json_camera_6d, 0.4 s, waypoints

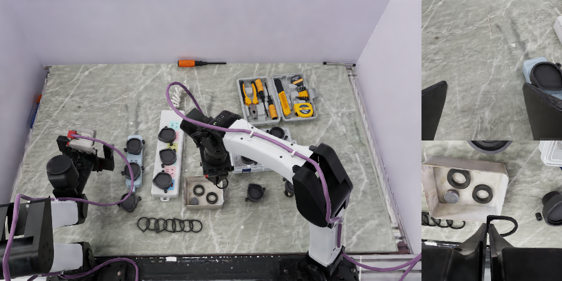R 13 106 954, -4 38 92, 99 -13 10, 3. L -333 10 1000, 12 -75 65, 98 18 3, 88. Camera 976, 1 -51 -86
{"right": {"position": [0.013, 0.106, 0.954], "rotation": [-0.159, -0.915, 0.371, 0.986, -0.132, 0.099], "gripper": 0.003}, "left": {"position": [-0.333, 0.010, 1.000], "rotation": [0.138, -0.633, -0.762, 0.984, 0.177, 0.031], "gripper": 0.088}}

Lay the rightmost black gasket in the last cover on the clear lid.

{"right": {"position": [0.079, -0.014, 1.020], "rotation": [-0.175, -0.903, 0.392, 0.981, -0.125, 0.151], "gripper": 0.000}, "left": {"position": [-0.333, 0.010, 1.000], "rotation": [0.138, -0.632, -0.763, 0.984, 0.178, 0.031], "gripper": 0.088}}
